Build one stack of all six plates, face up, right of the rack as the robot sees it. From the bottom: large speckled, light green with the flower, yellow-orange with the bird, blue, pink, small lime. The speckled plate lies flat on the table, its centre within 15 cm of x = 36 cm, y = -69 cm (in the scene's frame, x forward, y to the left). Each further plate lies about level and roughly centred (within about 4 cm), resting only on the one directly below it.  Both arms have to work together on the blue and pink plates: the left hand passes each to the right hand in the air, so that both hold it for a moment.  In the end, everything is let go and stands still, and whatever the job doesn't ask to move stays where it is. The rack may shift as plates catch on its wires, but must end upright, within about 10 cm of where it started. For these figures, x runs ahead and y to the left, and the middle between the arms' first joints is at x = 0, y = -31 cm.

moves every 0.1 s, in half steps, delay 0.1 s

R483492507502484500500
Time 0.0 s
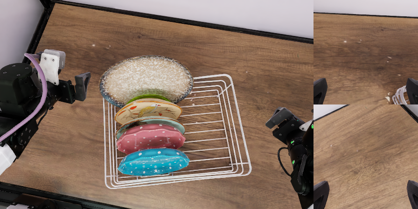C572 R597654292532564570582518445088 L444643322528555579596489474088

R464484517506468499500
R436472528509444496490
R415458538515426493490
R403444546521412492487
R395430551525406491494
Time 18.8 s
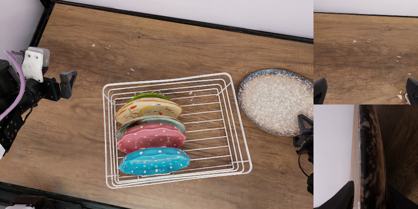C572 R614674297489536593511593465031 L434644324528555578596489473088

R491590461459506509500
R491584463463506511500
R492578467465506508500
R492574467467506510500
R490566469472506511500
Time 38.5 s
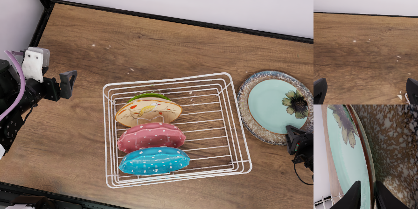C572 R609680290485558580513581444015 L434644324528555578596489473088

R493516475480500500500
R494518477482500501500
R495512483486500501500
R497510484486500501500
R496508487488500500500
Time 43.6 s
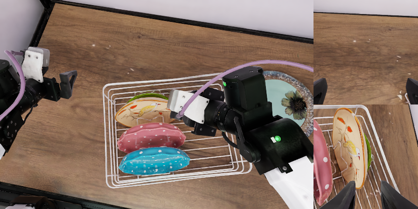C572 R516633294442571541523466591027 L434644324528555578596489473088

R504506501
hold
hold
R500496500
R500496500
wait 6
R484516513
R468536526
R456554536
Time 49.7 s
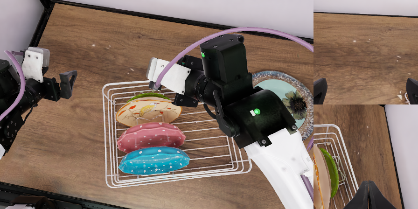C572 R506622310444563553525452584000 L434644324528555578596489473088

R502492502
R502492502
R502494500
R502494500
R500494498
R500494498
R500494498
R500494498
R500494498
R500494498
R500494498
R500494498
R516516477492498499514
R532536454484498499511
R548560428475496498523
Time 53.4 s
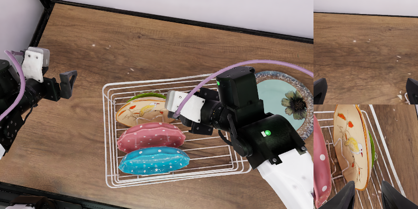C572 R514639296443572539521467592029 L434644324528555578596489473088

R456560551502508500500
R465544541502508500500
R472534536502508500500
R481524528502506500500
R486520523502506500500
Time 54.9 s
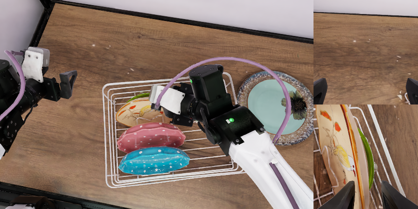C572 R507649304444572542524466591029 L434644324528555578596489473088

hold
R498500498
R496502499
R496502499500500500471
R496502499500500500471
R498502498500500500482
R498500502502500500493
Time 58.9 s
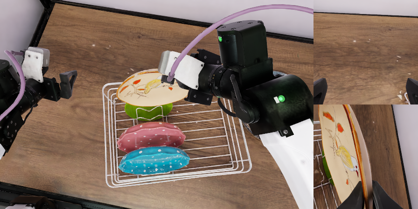C572 R512618309443569546524460589008 L434644324528555578596489473088

R501508504
R500508502
R500508502
R500510502
R500510502
R500510502
R532508508492504501493
R564504517489508504493
R611506521478518514493
R643510517471526521493
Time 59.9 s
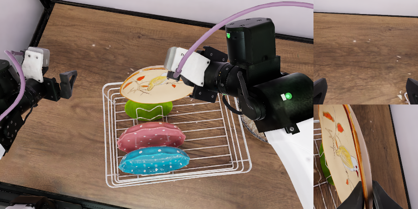C572 R517617311444567548528461588008 L434644324528555578596489473088

R631526495466538537493
R607540471462546547493
R578550449460552558493
R562534448465554565493
R560516461472558570493 L511486484501506504492
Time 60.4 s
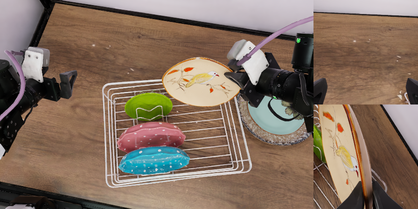C572 R545626311448567552560485579008 L434644324528555578596489473088

R570512473476562569493 L525474469499514508492
R577516476474566568493 L544456441497524515482
R575522476472564568493 L559440422498534523487
R573524475472564570493 L571432410497542527482
R575524474472564570493 L570442402495544529490
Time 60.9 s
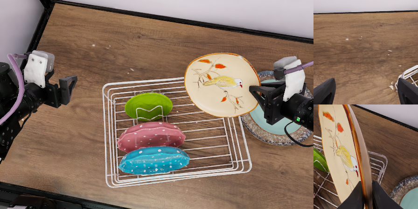C572 R562631305452558566587520546008 L440638317533557575593493464067

R575524474472564570493 L566464395490544532486
R575522474472564568493 L564478391488542535491
R574524472472564568493 L563488387488542535489
R574526472472562568493 L561490387490540534494
R574532470472562568493 L557498388492538534494
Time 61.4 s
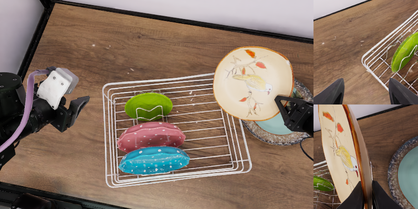C572 R583637299466555576582557495008 L458629297545566561577507436046

R574538472472564568493 L556502390492536534500
R572554471472564568493 L554508395494534534500
R572568473472564568493 L551510399496532533500
R569598475473562564493 L549514402496530533500
R566626480472562562493 L548516406495526531500
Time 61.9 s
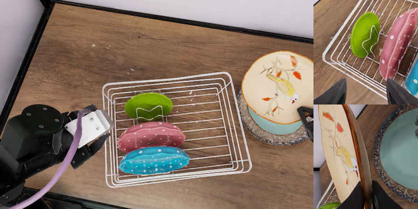C572 R598644294478557579552576460008 L472629277549575546554515417043

R549642489475550551493 L542518419495522529500
R535646494479540540493 L537518432496516525500
R522612500487526527493 L520512454497508519500
R517580505495518515493 L512504467499504514500
R514542508499510508493 L501498484500500510500
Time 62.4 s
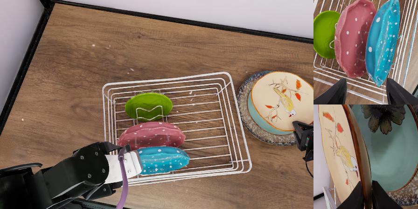C572 R605666291483563576517578439008 L483633261545582534534520408043

R509524506501506504493 L497496494501496506500
R504520501 L494496499501496504500
R500524498 L492496501501496504500
R497526494495502505493 L494496501
R497528494495502505493 L494496501
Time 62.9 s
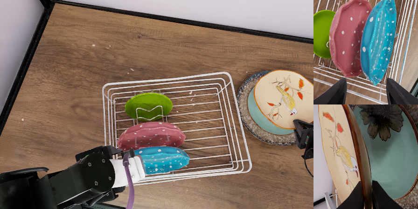C572 R607667292485561578515579441008 L483633260543584534533520408043

R497526492493502505493 L496496501
R497522494494500503493
R499510496
R500504498
hold
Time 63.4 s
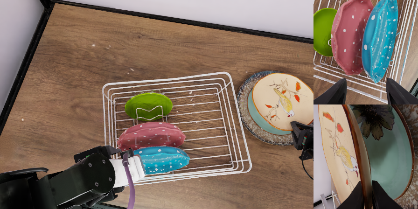C572 R606670292485562577513578439008 L482633260542584535534521408043

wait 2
R500520498 L516522509
R502538498502498498493 L532546521498504498500
R502550498 L542566529
R502548502 L546582532
R503528506505498495493 L542576531
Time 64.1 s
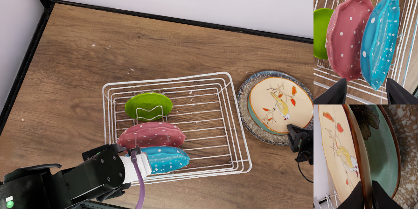C572 R606678290484564575511576436008 L486640262540585534534520408043

R506510511509496492493 L540562529501506496500
R504502509507496493493 L533546523503506493500
R503500508505496495493 L524538520503506495500
R501496504497496494514 L515526514501504496500
R500492502491496494508 L508520511
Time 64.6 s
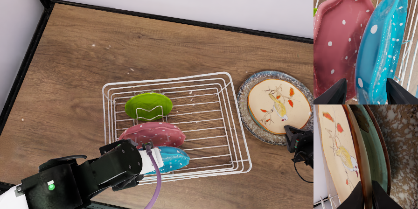C572 R606680291485563576512578438008 L491647266541585534533521408043

R501490494481498493509 L503518506
R501488484470498493500 L499518504
R500494480473500495500 L496520503
R494498477477498496500 L496520503
R488506478481498497500 L496516503
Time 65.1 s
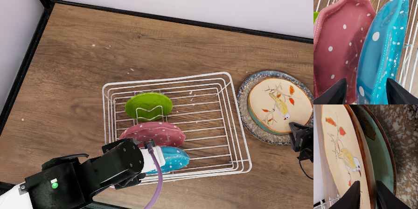C572 R609677291487567573515575435017 L492648266542584534534521408043

R486508480484498499500 L500508500
R489504486486498499500
R490500488487498498500
R490500492490498500500
R491500494492498499500
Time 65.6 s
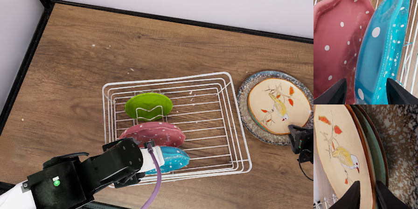C572 R608678290487570570516571431017 L492649267543584533532520407043

R493504493494498501500
R495506493
R497504494
hold
hold
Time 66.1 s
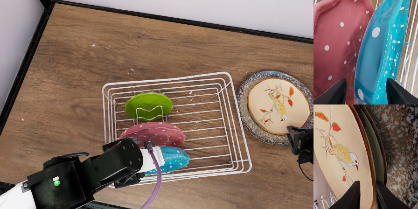C572 R607678289487573567517569429017 L492649267543584533532520407043

hold
hold
R502490489 L498502500500500500460
R506482477 L498502500500500500460
R507466458 L500488490513500502473
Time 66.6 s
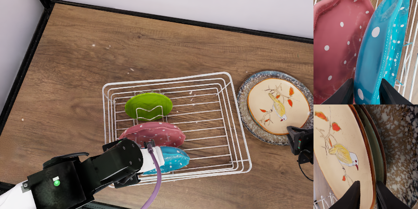C572 R607677288487573567518569429017 L492649266543584533532520407019

R506460442 L500474480523500502482
R492450434499500504509 L500456480527498503482
R473452432493500507509 L498442486527498501482
R453456433488498512512 L494422501520494498490
R446456437486500515507 L493404507515496495490
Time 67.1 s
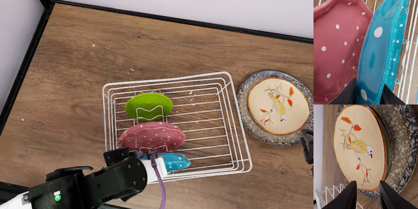C572 R609663282491568572521572434026 L493648263540582540529530409019

R449462442484500515509 L495378519511496494490
R454468447484502515505 L508358531510496486490
R462486456484502515505 L525344546505496481490
R467500463482502515500 L533344557498496478490
R479516471484502515500 L538364554496498480490
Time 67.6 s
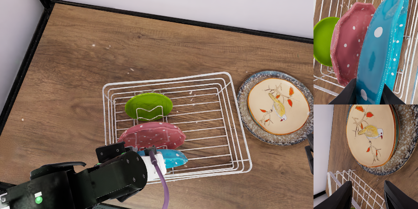C572 R602650275490568573521573435036 L491634266535585539528530409019

R486524480484502513500 L542386543494502481490
R491526485486502513500 L533416525499504482490
R492526489488502510500 L524434510501504484490
R494524491490502510500 L516442501505504481490
R496524491490502510500 L515438503509502480490
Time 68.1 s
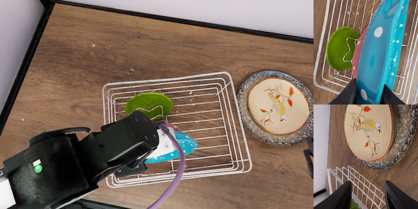C572 R600649273489570571520571433037 L495626272534588534530524408019

R497524492491502508500 L520434509512502477490
R497520494493502507500 L522432510512502476490
R497516496495502505500 L522436510512500476490
R499510496 L518450509511500480490
R499508496 L514466508507500484490
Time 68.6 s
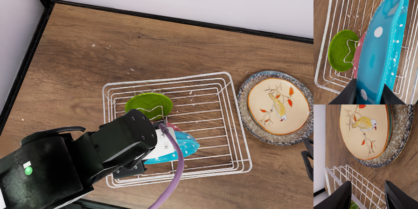C572 R600651272487572569518570431037 L496621272538586535530524408019

R500508498 L507476505506500489490
R500506498 L502480502504500491490
R500506498 L500484502503500493490
R500506498 L500490502
R500506498
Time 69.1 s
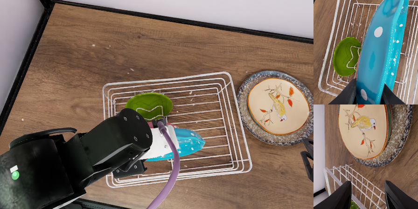C572 R600651272486572568517570430037 L497618273542583537531525408019

R500506498 L502504502
L502504500
L502504500
L502504500
L502504500
L502504500
L502504500
L502504500
L502504500
R485490505 L509500506488492492490
R467482506500498498500 L517496513479486483490
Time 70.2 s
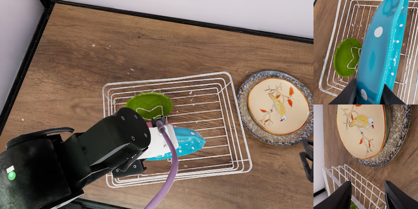C572 R599652272486572568516569430037 L497617273543583537531525408019

R443466508499496496500 L527488524464476470490
R423452510499496496500 L538486532450466460490
R414444507499498496500 L546488532441462452490
R416442507497502496500 L554490529436460447490
R422438508497504496500 L558494526433462443490
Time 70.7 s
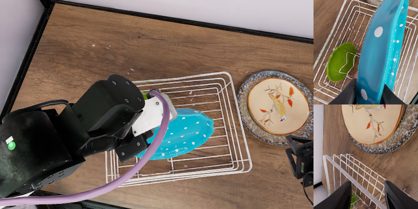C572 R586648274483573566522568430037 L500615279551581529549501413019

R424434509499506496500 L561494526433462441490
R426434507499508496500 L566500529432464437490
R426434507499508496500 L569512532430464437490
R428432507499510494500 L570534536426466438490
R430432506499510494500 L570546540426466438490
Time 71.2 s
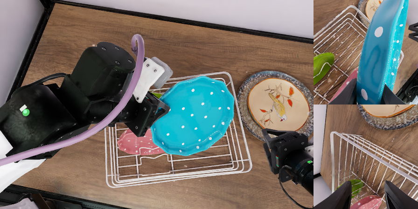C572 R568640276481575564528566430037 L507615288569569521563457436019

R432438508497510494500 L575558554428468436490
R433446510495510495500 L577560565429468433490
R443452508495512495500 L574556574442474439490
R450454507497510494500 L567552577454480447490
R468460504499512496500 L553534560470490457490
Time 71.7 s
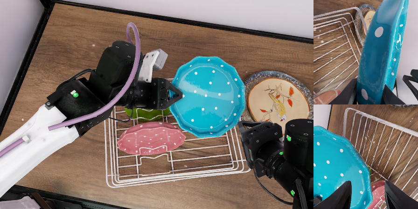C572 R550630279482576562532564430037 L516631301581556518559423476019

R480466502499510496500 L542518541481498465490
R496474499501510496500 L529498513489504474490
R504480499501508496500 L522488496494508479490
R508482499502508498500 L516486485497510482490
R506482499502506498500 L511492484498512486490
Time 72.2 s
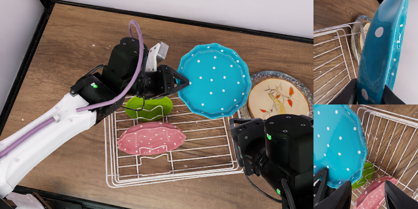C572 R546628279485578561531563428037 L521635310586547521550414488019

R504480499 L509498482496512489490
R502480502 L507500482494510491490
R502482502 L505502485495510493490
R502492500 L504500489497506494490
L503498495
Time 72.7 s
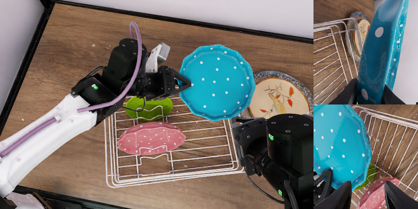C572 R547625279487577563529563428037 L522635308588544517546412488019

hold
hold
hold
L498502502
L498502502
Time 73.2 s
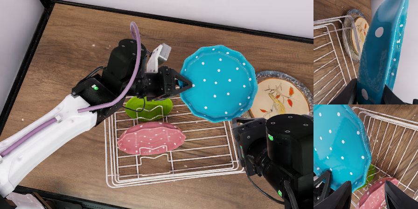C572 R547626279487577562530563428037 L522634308589542515544411487019

L498502500
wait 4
R504524520499498508500
R507548541499498514500
R503564552499498514500
R495570554499498508500
R485548543503494506500
R486528535507494503500
R492514524507494503500
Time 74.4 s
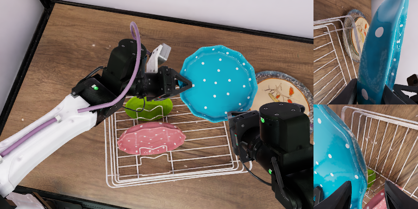C572 R547635286484578560525562426037 L522635308589542516544411488019

R495512515504494501500
R497512507
R499514504
R498514502
R498514502
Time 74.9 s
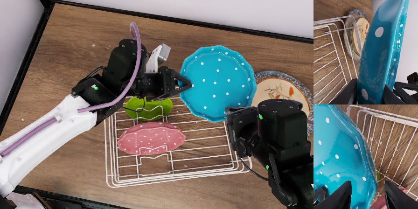C572 R546635288483577562525564427037 L522635308589543516545411488019

R500514500
R502508502
hold
hold
hold
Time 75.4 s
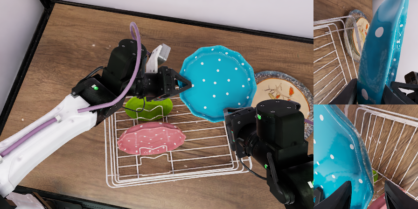C572 R546637288482577561527564428037 L522635308589543516545411488019

hold
hold
R500500498500502500463
R500500498500502500463
R500500498500502500478
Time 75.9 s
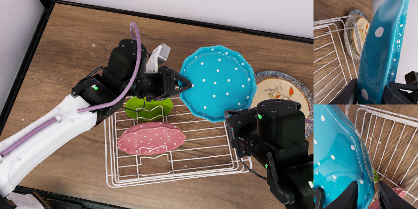C572 R546637288482577561526564428016 L522635308589543516545411488019

R500498500502498500491
R500498500502498498491
R500498500502498498491
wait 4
L500500500500502500540
L500500500500502500540
L500500500500500500535
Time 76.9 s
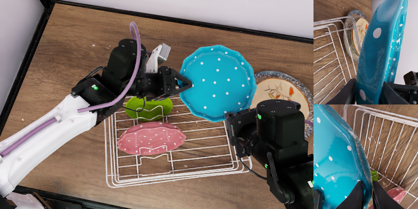C572 R546638288483578561526563427008 L522634308590542515544411487039

R495488505505500503493 L496508503
R495486505505500503493 L497508505499496504500
R497486505505500503493 L497508505499496504500
R497486505 L497508505
R497486505 L474498501
R495486505 L450488495
R529488505503504504493 L415468481506504511500
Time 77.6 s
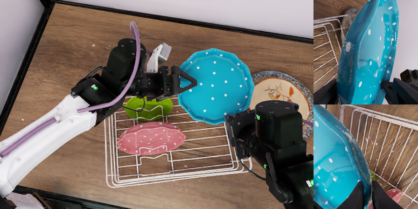C572 R546639288482578560527563427008 L521633307590541515543411488058

R566492506500508502493 L387452470515510518500
R620498503496512501493 L395456450532526531494
R658496506496516503493 L417482432539540548494
R663488511501512506493 L439532420538548564491
R653486515503506506493 L440574417536550575495
